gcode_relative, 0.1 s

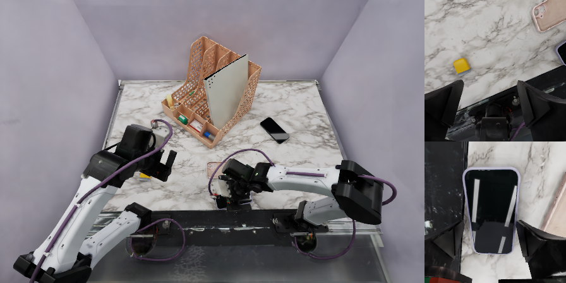R 98 -52 24, -11 41 -91, 98 21 -2, 85. L 169 227 194, 50 -24 -83, -44 -90 0, 85. Camera -110 44 851, 49 -1 -87, -1 -100 0

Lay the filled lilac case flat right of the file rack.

T1 G91 G1 X0.1 Y0.3 Z0.6 A0.0 B0.0 C0.0 S84.3
T2 G91 G1 X0.0 Y0.0 Z0.0 A0.0 B0.0 C0.0 S84.8
